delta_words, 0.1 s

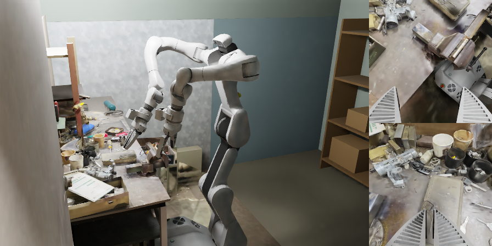R -329 770 1721, -49 81 -31, -53 0 85, 13. L -94 692 1495, -23 97 12, 49 1 87, 119. Base. Camera 863, 0 34 94, 100 0 0

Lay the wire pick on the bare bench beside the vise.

R left 3 down 1 near 3 tipaway 1 ccw 6 tipright 1 open 20 L right 0 tipaway 0 close 1 B500500500
